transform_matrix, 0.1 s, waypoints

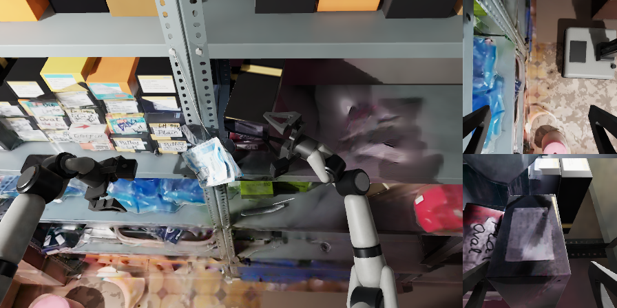R 633 -84 164, 53 85 1, -1 -1 100, 89. L 467 274 81, 2 -44 -90, -100 -5 0, 89. Base. Camera 86 -53 816, 57 7 -82, 7 -100 -4
right matrix: -0.849 -0.006 0.528 0.633 0.528 -0.012 0.849 -0.084 0.001 1.000 0.013 0.164; gripper: 0.089
left matrix: 0.043 -0.999 0.018 0.467 -0.895 -0.046 -0.443 0.274 0.443 0.003 -0.896 0.081; gripper: 0.089
base: 0.000 0.000 0.000

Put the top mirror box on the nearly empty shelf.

right matrix: -0.798 -0.002 0.602 0.635 0.602 -0.008 0.798 -0.082 0.003 1.000 0.008 0.161; gripper: 0.090
left matrix: 0.050 -0.999 0.011 0.467 -0.891 -0.049 -0.451 0.274 0.451 0.013 -0.892 0.082
base: 0.000 0.000 -0.001
